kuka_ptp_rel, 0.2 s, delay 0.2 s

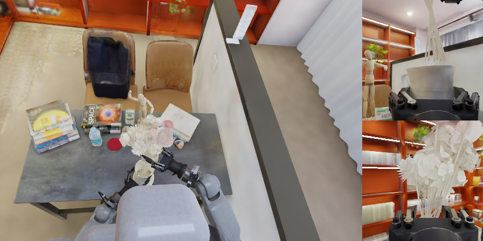R joints 99 -52 -143 133 41 -18 -34, 393 -40 420, 54 84 0, 84 -54 0, 51. L joints 77 -74 -4 -90 -7 -35 17, 392 -48 170, 69 -68 24, -70 -71 -2, 85. Camera -1 6 1342, 50 -20 -84, -10 -98 17

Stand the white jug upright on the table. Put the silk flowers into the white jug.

R: PTP_REL {A1 -0.10, A2 -0.08, A3 -0.02, A4 0.08, A5 -0.17, A6 0.09, A7 0.07}
R: GRIP(10.2)
L: PTP_REL {A1 -0.79, A2 0.48, A3 1.07, A4 1.13, A5 -0.23, A6 -0.85, A7 -0.84}
L: GRIP(43.9)
